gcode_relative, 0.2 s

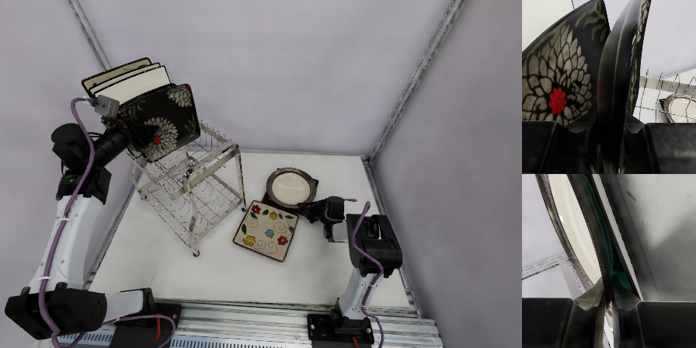R 433 -204 35, 79 38 -49, -44 -20 -87, 5. L 407 286 451, 90 -43 8, -43 -90 3, 15. Camera -99 -57 874, 64 3 -77, 6 -100 1

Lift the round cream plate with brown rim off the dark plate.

T1 G91 G1 X0.0 Y0.0 Z0.0 A0.0 B0.0 C0.0 S0.0
T2 G91 G1 X-1.2 Y-1.2 Z-13.2 A0.2 B0.0 C0.0 S0.0
